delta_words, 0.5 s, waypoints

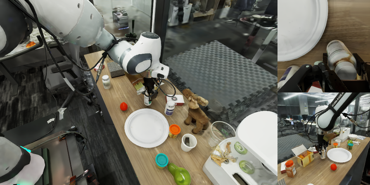R 51 574 523, 2 100 1, -46 0 89, 43. Camera 644, 0 72 69, 100 0 0

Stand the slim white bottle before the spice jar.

R left 111 up 35 away 169 tipnear 1 ccw 23 tipleft 1 close 40
